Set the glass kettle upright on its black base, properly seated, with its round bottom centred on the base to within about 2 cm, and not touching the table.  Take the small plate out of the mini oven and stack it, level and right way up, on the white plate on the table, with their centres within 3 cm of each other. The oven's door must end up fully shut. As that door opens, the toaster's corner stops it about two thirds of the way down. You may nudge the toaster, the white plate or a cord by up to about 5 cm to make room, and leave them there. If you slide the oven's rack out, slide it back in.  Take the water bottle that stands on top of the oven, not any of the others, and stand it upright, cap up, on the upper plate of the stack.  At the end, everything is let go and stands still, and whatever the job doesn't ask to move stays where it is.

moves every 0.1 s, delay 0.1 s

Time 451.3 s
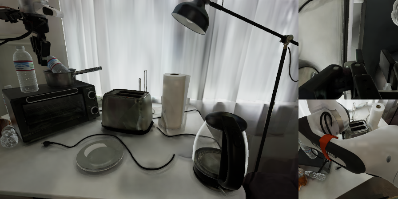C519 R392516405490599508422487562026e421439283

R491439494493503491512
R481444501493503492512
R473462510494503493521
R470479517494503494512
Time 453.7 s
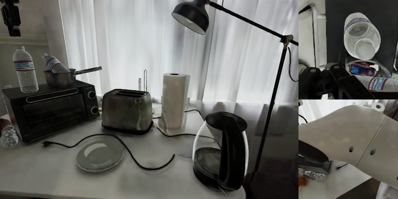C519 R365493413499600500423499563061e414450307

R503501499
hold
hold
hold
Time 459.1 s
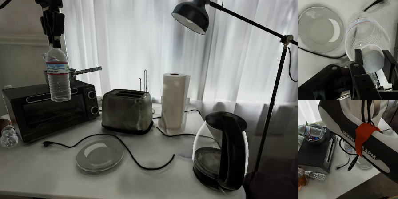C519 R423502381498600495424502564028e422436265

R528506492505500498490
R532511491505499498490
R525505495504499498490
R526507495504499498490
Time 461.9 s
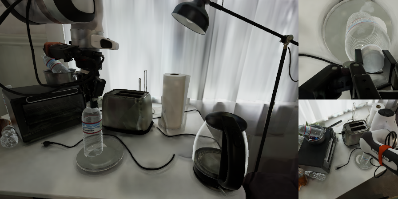C519 R453547365496600497425498566028e424436260

R511487513503498495490
R511486513503498495490
R511486513503498495490
R509487511502498496490
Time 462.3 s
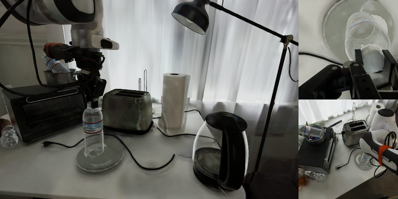C519 R454546366497600498424499565028e424436260

R506489509
R503492506
R500497503
hold
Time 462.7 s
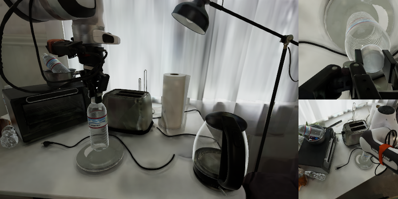C519 R456543369500600501423500564028e424436260

R498502498
R499502498
R499502498
R499501498
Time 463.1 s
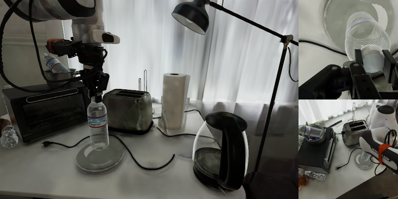C519 R456543369500600501423500564028e424436260

hold
hold
hold
hold
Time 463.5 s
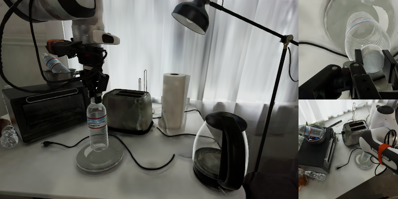C519 R456544368500600500423500564028e424436261

hold
R500513501
R499527500
R499529501
R499527501
R500521501
R500516501
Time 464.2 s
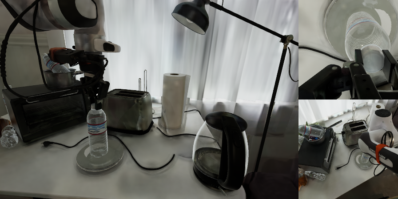C519 R456550368499600497423501564028e425436264

R500511501
R500507501
R500505500503501499533
R499504500503501499533
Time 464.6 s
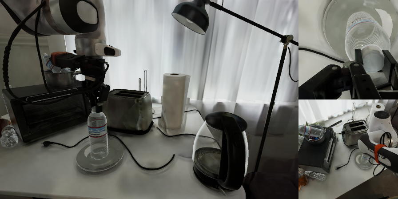C519 R456552368499600497423501564028e426436266

R499504500503501499533
R499506498502500500523
R499508496501500500514
R499509495
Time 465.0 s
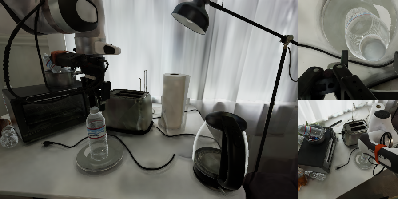C519 R456551370500600499423500564058e426436265

R499507495
R499504496
R499501498
hold
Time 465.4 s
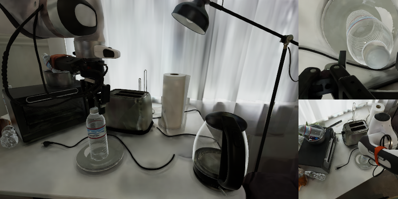C519 R456553368500600499423500564061e426436265

hold
hold
hold
R500481500500500500514
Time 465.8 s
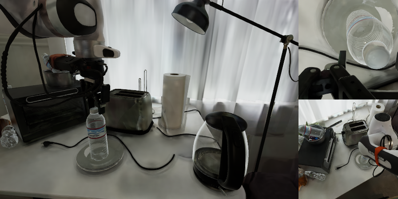C519 R456553368500600500423500564061e425436264

R500463500500500500514
R500445500499500500525
R499434499499500501516
R499449499498500501514
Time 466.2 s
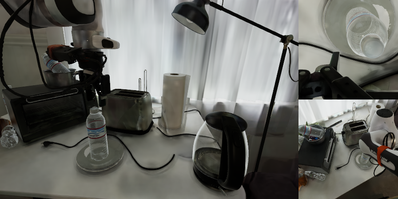C519 R456544369501600501423500564079e424436261

R499469499498500501506
R499488499
R499498500497500501500
R499500500497500501500
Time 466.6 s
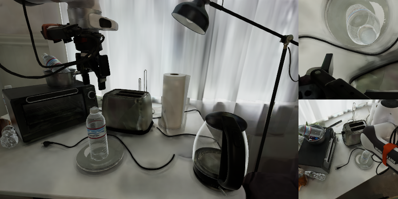C519 R456534368501600502423499564089e423437256

R499500500497500501500
R500500501497500501500
R500500503
R500500503
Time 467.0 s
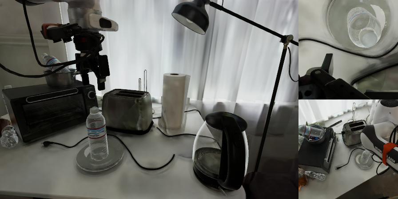C519 R456534368500600500423500564089e423437256

R500500503
hold
hold
hold
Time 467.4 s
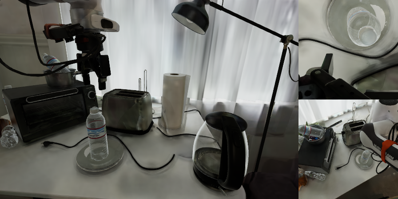C519 R456534369500600499423501564089e423436258

hold
hold
hold
hold
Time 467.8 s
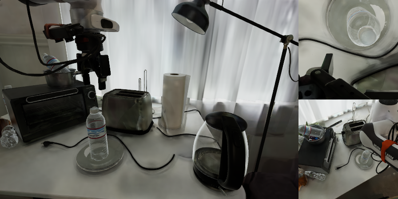C519 R456534369500600499423501564089e423436258

hold
hold
hold
hold
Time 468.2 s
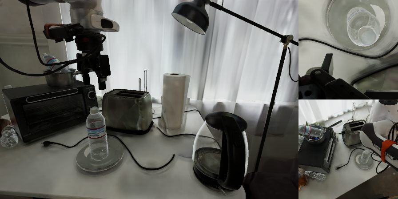C519 R456534369500600499423501564089e423436258

hold
hold
hold
hold
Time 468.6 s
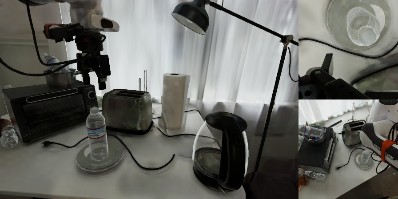C519 R456534369500600499423501564089e423436258

done
